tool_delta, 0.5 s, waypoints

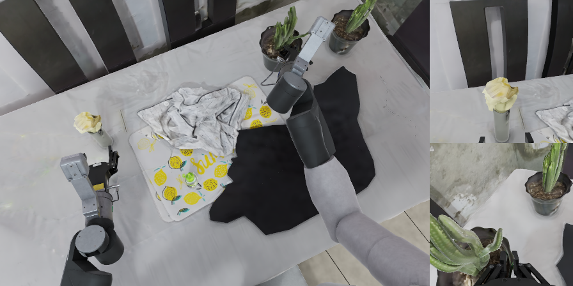R 230 811 565, 27 55 79, 85 25 -47, 8. L -298 831 266, -25 43 87, 96 0 28, 61. Camera 973, 0 94 34, 100 0 0

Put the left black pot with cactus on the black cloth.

R470535559492501505492 L500500500500500500501
